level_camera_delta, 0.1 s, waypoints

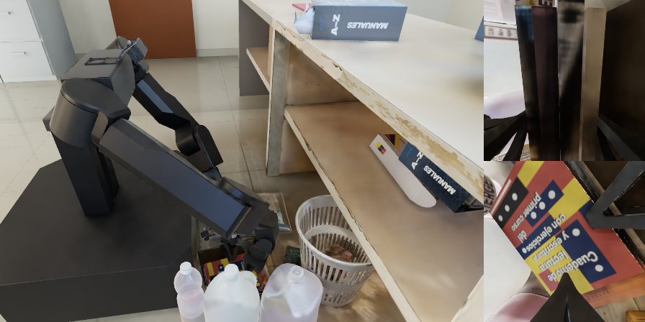R 19 859 621, -35 94 -1, 33 13 94, 0. L -38 890 687, 7 44 -89, -13 89 43, 66. Camera 573, 0 56 83, 100 0 0

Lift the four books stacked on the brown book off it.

R500500501500501500500 L504492506494499498459
